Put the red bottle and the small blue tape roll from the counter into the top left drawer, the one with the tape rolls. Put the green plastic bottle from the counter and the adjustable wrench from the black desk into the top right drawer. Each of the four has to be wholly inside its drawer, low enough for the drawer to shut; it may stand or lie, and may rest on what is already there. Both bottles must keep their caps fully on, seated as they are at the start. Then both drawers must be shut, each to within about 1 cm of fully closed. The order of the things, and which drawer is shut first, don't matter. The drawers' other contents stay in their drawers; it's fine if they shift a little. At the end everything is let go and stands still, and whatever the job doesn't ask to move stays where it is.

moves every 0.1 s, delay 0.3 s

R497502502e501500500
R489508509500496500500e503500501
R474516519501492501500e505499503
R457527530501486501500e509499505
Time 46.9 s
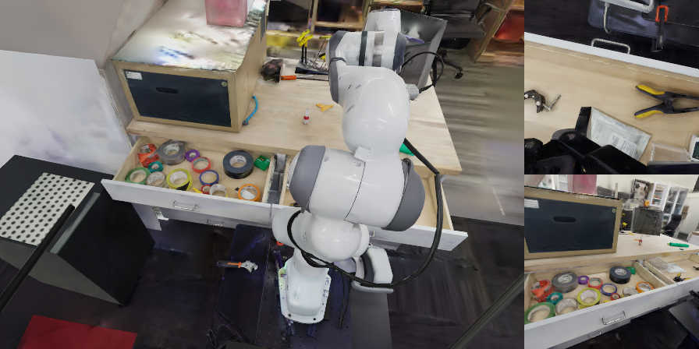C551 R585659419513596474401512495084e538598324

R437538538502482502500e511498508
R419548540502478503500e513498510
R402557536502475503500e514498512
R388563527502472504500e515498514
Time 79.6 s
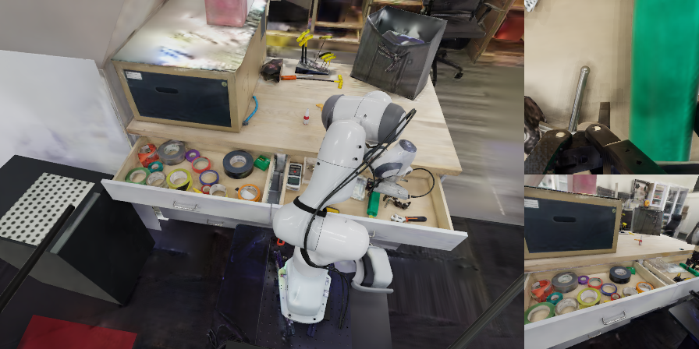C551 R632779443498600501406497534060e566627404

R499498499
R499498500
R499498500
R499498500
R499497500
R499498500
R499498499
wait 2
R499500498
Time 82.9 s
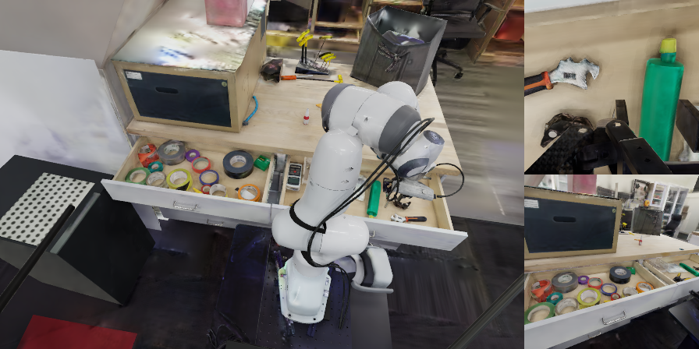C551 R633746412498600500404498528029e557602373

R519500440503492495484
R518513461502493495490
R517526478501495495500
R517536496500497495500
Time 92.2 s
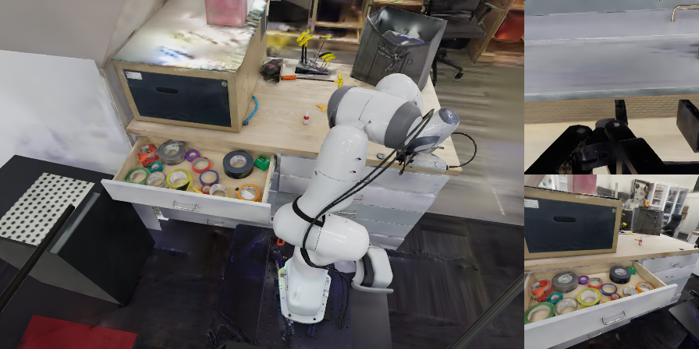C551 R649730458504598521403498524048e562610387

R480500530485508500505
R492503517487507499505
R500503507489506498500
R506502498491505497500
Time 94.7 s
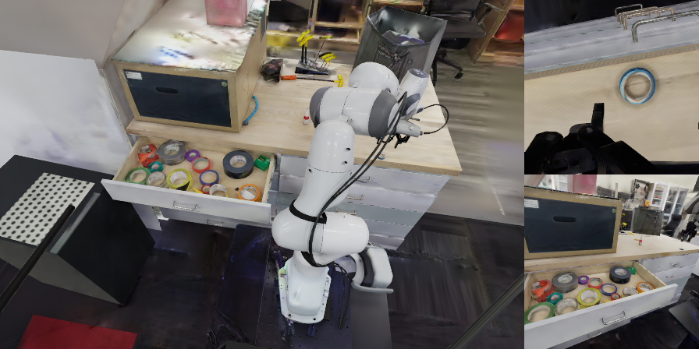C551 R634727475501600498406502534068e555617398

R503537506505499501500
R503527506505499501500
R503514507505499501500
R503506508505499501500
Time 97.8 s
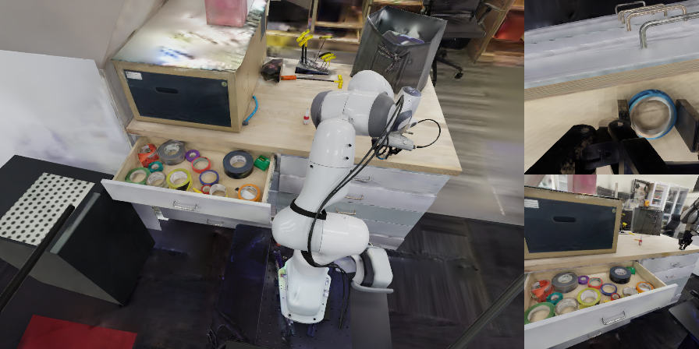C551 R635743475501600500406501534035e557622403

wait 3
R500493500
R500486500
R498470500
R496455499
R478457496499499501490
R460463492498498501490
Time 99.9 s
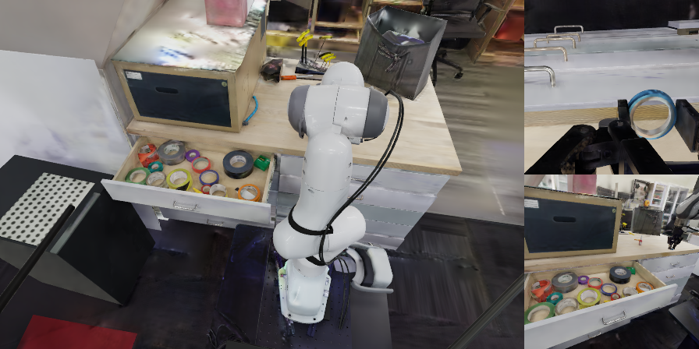C551 R571735471499600499402499520035e540603380

R421498495501497498490
R422499496501496498490
R422499498501496498490
R422500499501496498490
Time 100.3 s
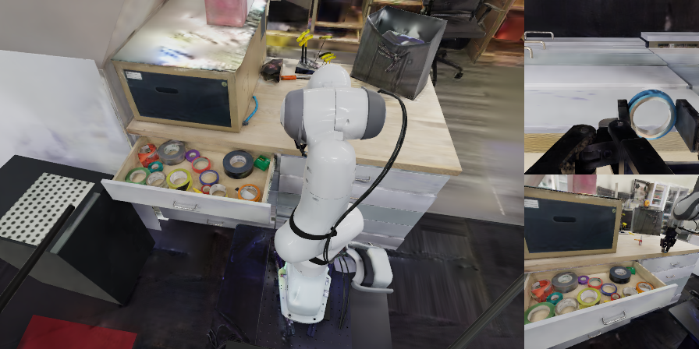C551 R543736469499600499401499515035e536601375

R422500500502497497490
R421501502502497497490
R421503503501497497490
R421505505501497497490
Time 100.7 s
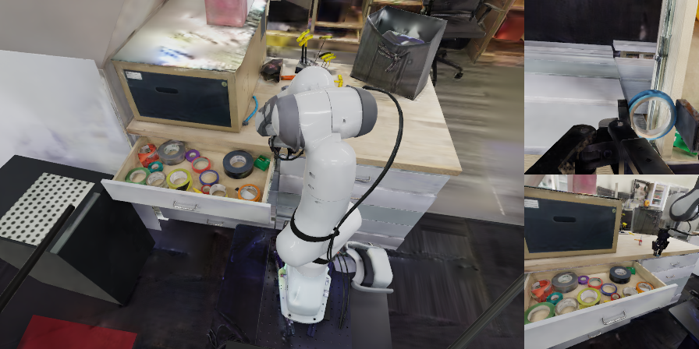C551 R516736466498600499400498509035e531600373

R421508509501497497490
R419511512501497497490
R425525513500498497490
R430538514500498497490
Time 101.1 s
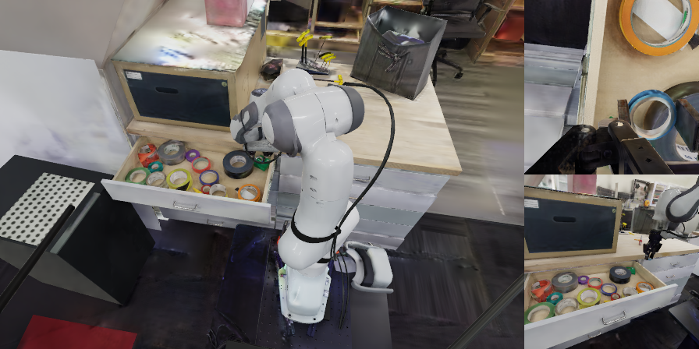C551 R490737461498600499400498503035e524602374

R448557516
R463570517
R480576518
R490577518
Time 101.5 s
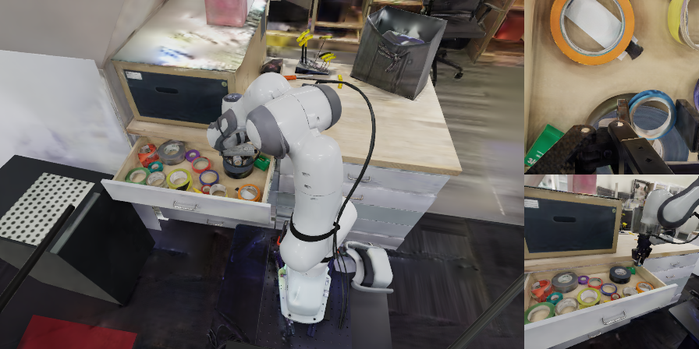C551 R469744460499600500400499498035e514607379

R494569517
R495561517
R495549517
R495541516
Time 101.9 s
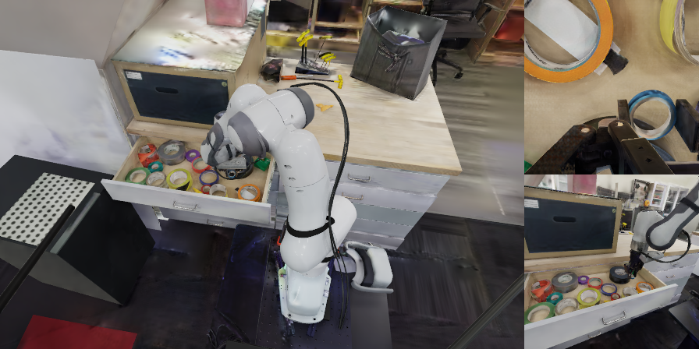C551 R465764460501600500400501499035e503616388

R495530516
R494522514
R494514513
R494509513
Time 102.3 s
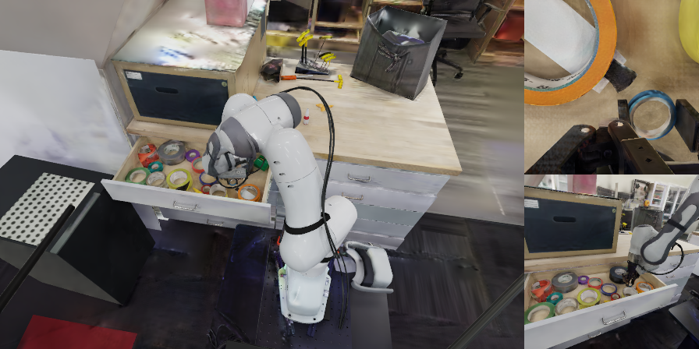C551 R466777461502600500400502500035e498624393

R495507512
R496506512
R497506511499500501515
R497506510499500501515
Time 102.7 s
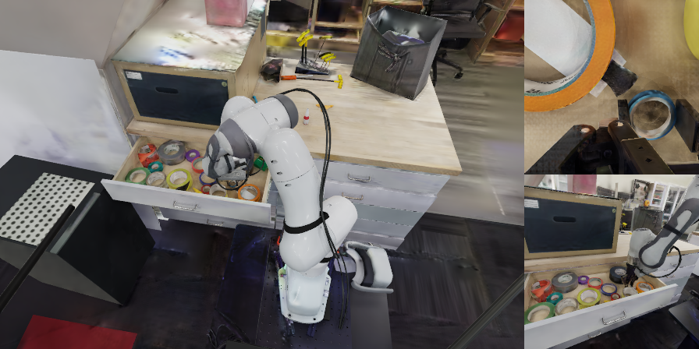C551 R465779461502600500400502500035e497626395

R497506509499500501515
R498505506499500501509
R499503502
hold
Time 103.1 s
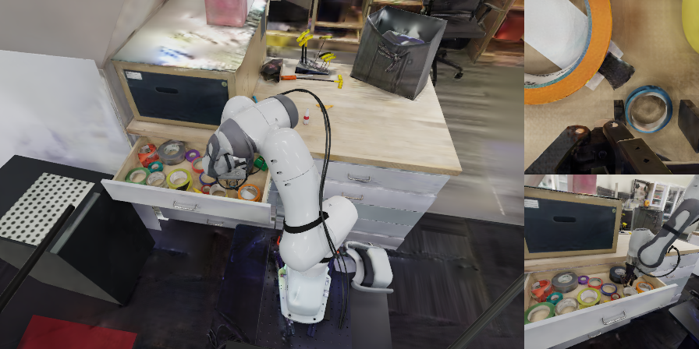C551 R464779464501600501400501500050e497627396

R500499498
R500498497
R500498497
R501498497
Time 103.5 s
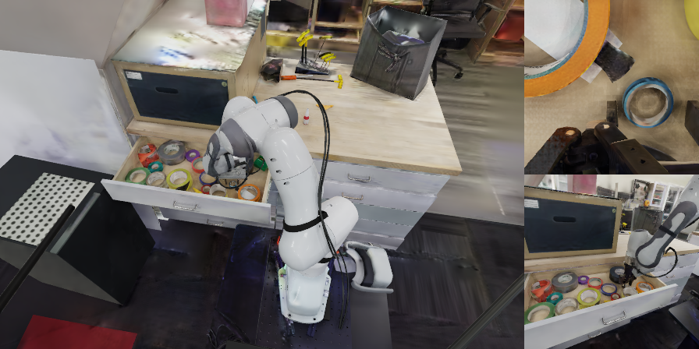C551 R464781465500600500400500500050e498629398

R501498498
R501498498
R501498499
R501497499
R501497499
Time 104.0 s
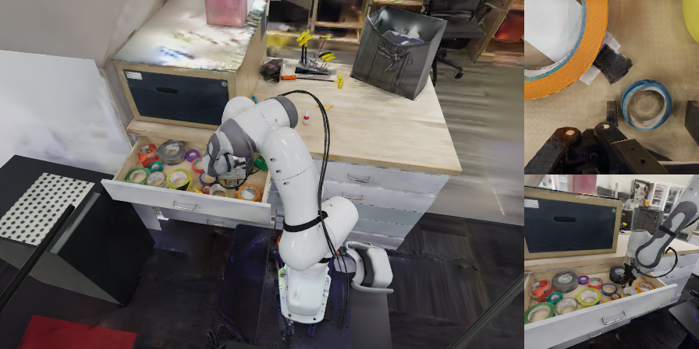C551 R464781464500600500400500500050e498629398

R501497499
R501498499
hold
hold
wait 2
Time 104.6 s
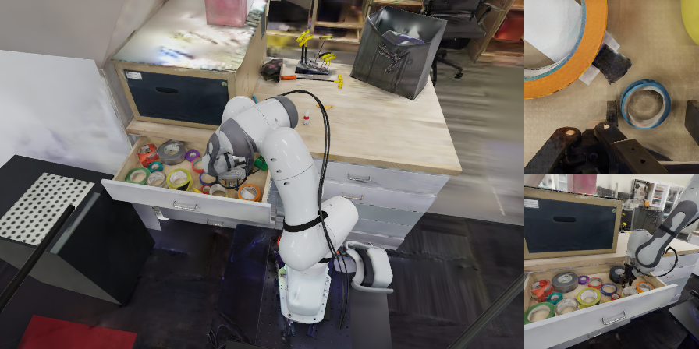C551 R464780464500600500400500500050e498628397

hold
hold
hold
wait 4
R499493501
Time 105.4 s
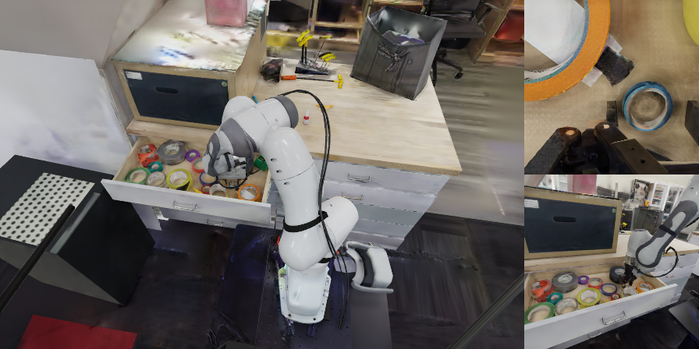C551 R464780464500600499400500500050e498627397

R499487501
R499468500
R500451499
R501431498
R501417497
R508411499
R515410502501500498500
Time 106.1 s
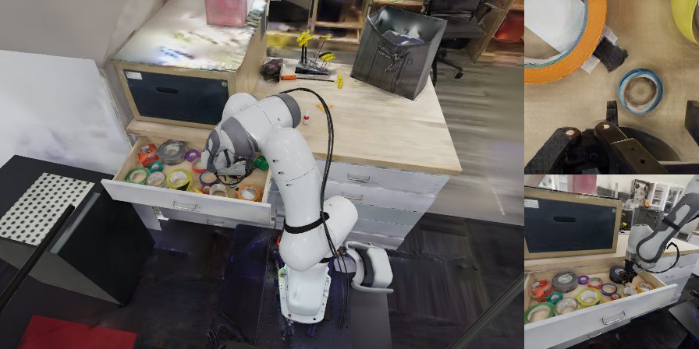C551 R463770465500600500400500500050e501622392

R531419511503501498500
R543428520505502497500
R558447531507502497500
R567462538508501497500
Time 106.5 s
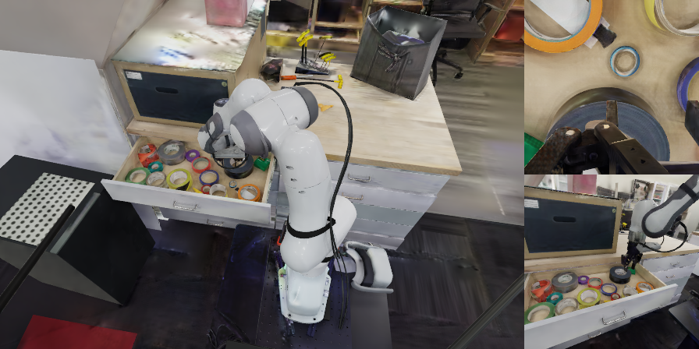C551 R465744467498600500400498498050e509610383

R573476544508500497506
R576484547508499497506
R575487551509499497506
R573487554510499497500
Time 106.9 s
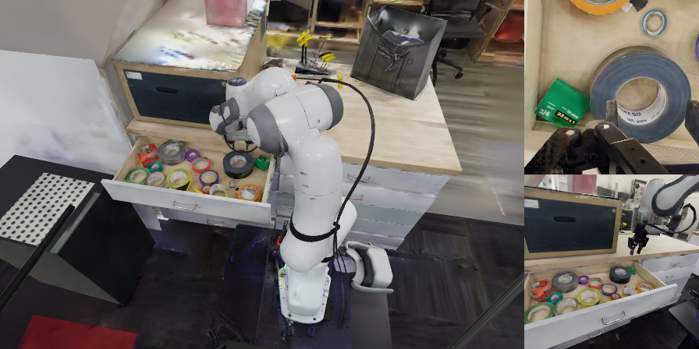C551 R482728476498600506400498501052e519604377

R571486557511499497500
R569485559511499498500
R569485561511499498500
R569486563511499498500
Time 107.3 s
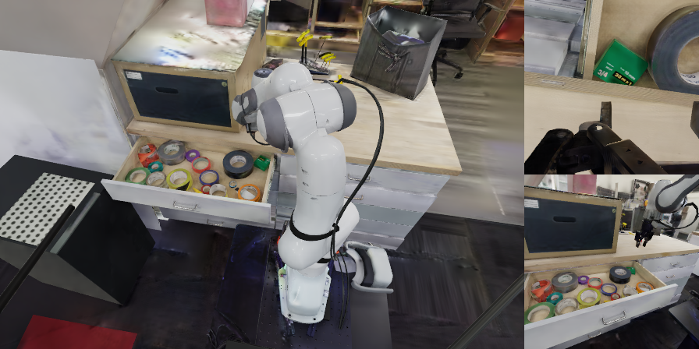C551 R505725488499599512400499501058e525603379

R569488565511499498506
R570490567511499498506
R567492565510499498506
R564493563510500497500
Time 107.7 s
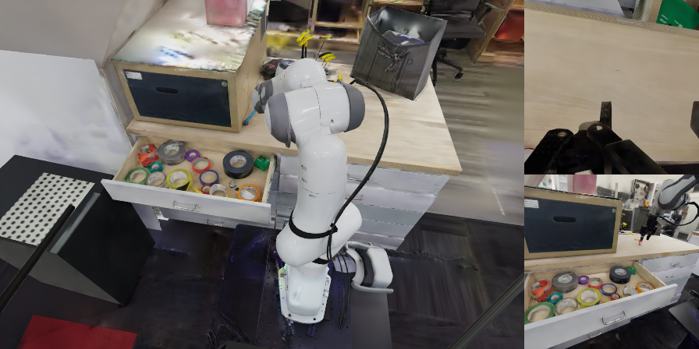C551 R526719501499598521400498500060e529604382

R553495557508500497500
R544497552507500497500
R530500543506499498500
R521502536505499498500
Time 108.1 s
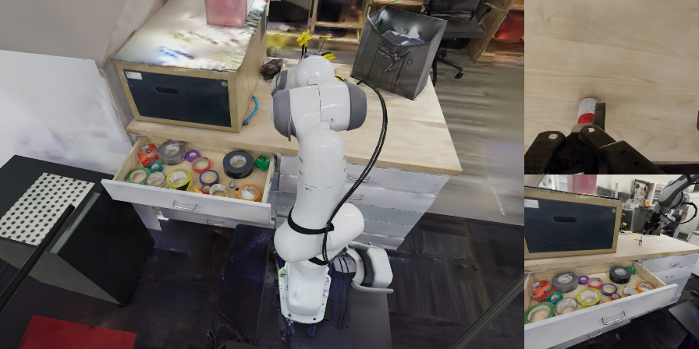C551 R546714514499596529400499501066e532607388

R511504527503499498500
R506504522503500498500
R503504519
R503504517
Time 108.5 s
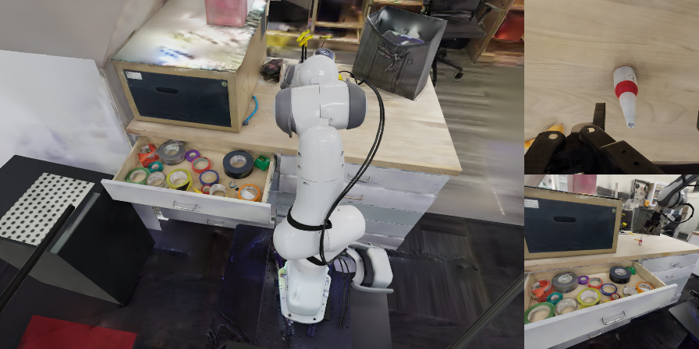C551 R553713521499595532400499500066e533610392

R503504516
R504504516
R504504515
R504504511
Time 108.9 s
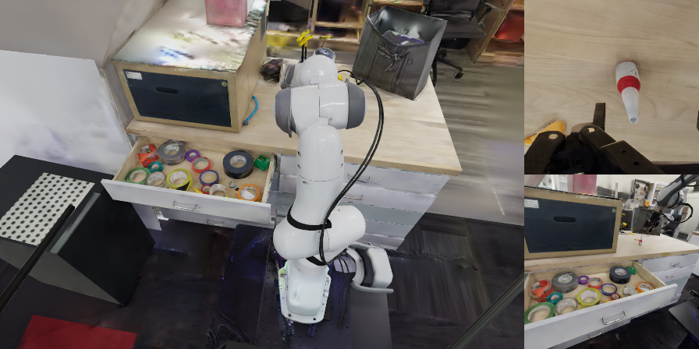C551 R553713522499595532400499500066e533611393

R502503507
R501501503
R499498500
R499497498
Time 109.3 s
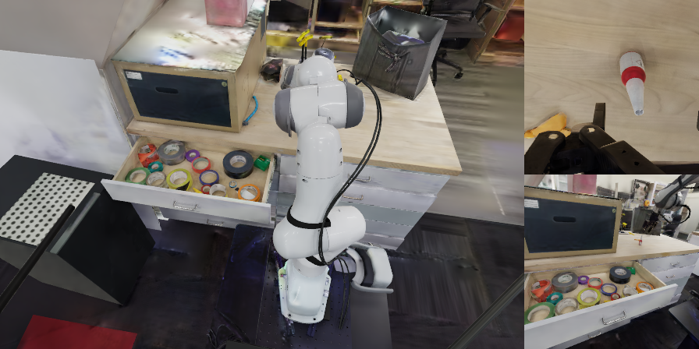C551 R554715526501594534400501500066e533612395

R499497497
R499498497
R499499496
R499499496
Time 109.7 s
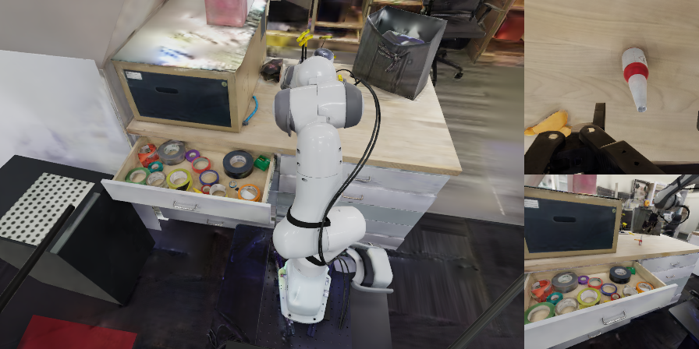C551 R554715527501594534400501500066e533613396

R499499496
R499499496
R499499496
R499499496
R499500496
R499501496
R499501497
hold
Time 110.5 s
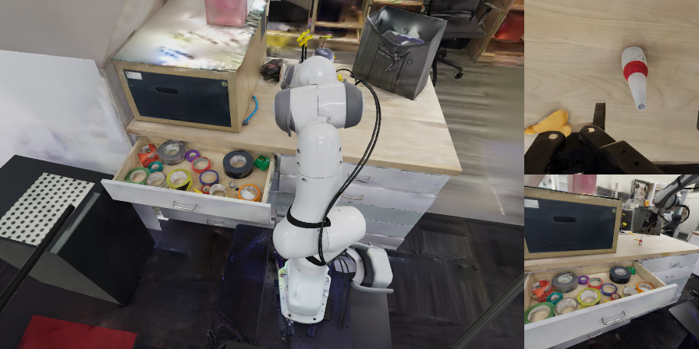C551 R554714526501594535400501500066e533613396

hold
hold
hold
hold
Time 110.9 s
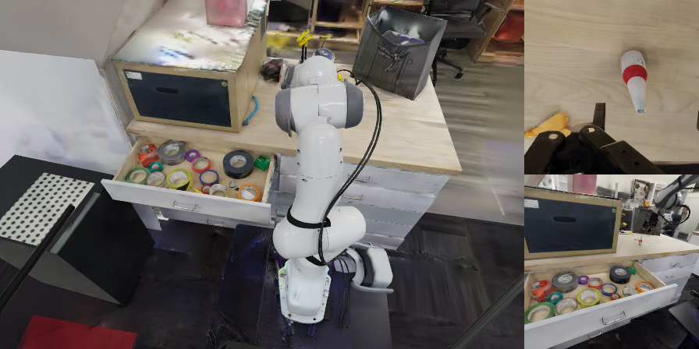C551 R554714526501594534400500500066e533612395

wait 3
R501505502
R501510504
R502524508
R502537513
R503549518
R504556522
R506553524
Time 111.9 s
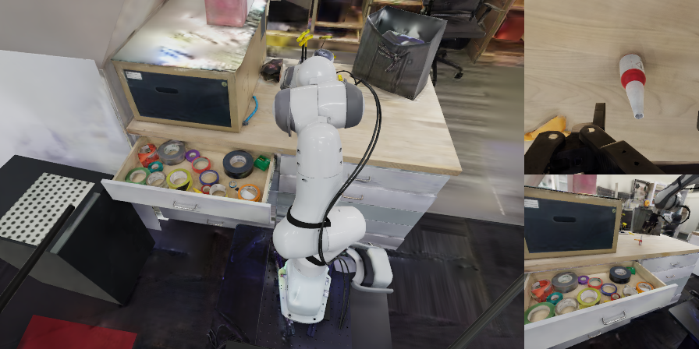C551 R553717525501594533400500501066e533614397

R507547526
R506534525
R506524523
R505513519
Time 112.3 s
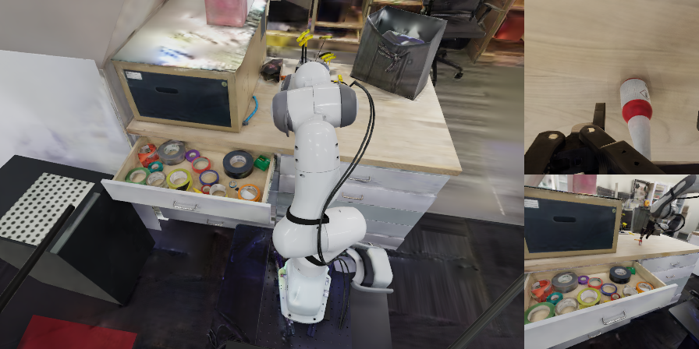C551 R553732527501595532400501502066e532619403

R504507516502498501500
R503504514
R503504513
R503505512
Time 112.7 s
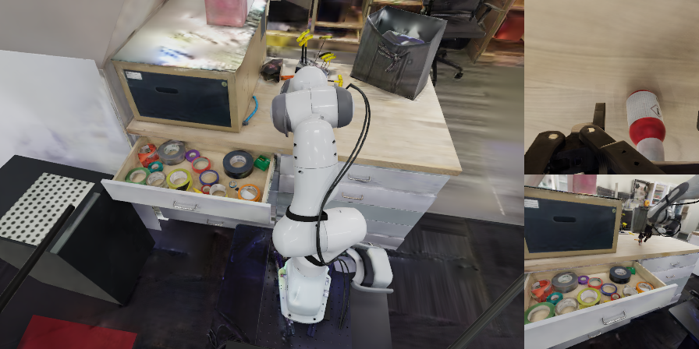C551 R554737530502595533400501502066e532623407

R503505511
R503506509
R503505507
R501503504
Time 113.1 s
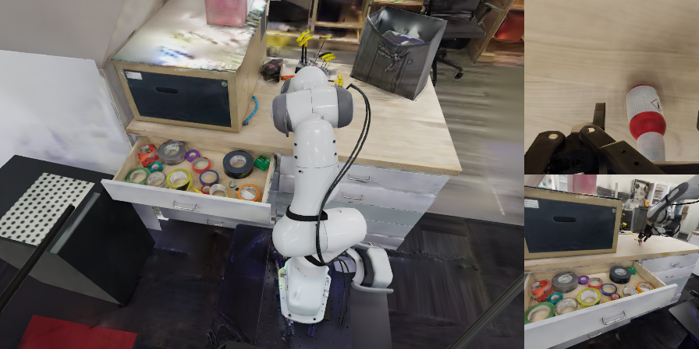C551 R554737531501594534400500501066e533624408

R500500502
hold
R499498499
R500498498
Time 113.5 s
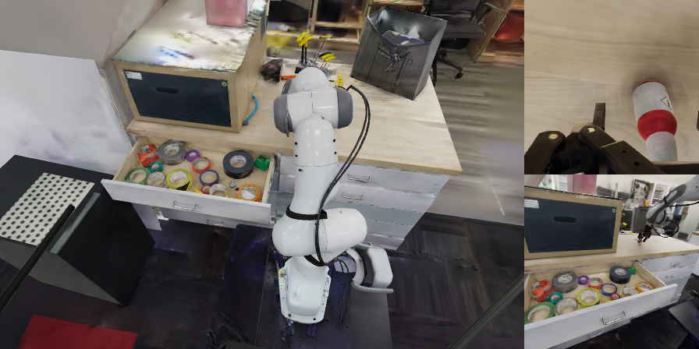C551 R555739533500594534400500500066e533626409

R500499498
R500499498
R500499498
R500499498
R500499498
R500499498
R500499498
R500499498
R500499498
R500499498
R500499498
R500499498
R500499498
R500500498
R500500498
R500500498
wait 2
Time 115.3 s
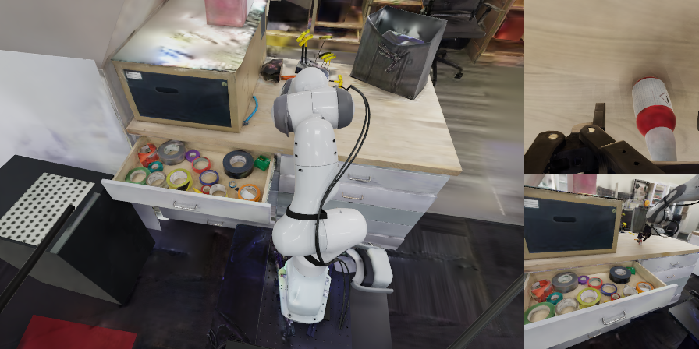C551 R555738533500594534400500500066e533626409

hold
hold
hold
R499501500500500499460
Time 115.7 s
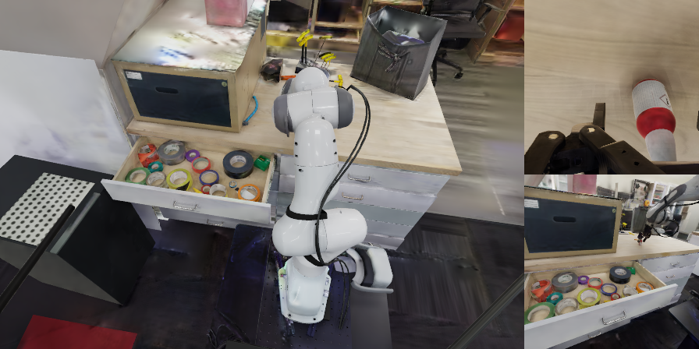C551 R555738533500594534400500500066e533625409

R499501500500500499460
R500500500500500499460
R500500500500500499460
R501500501500500500460
R501500501500500500465
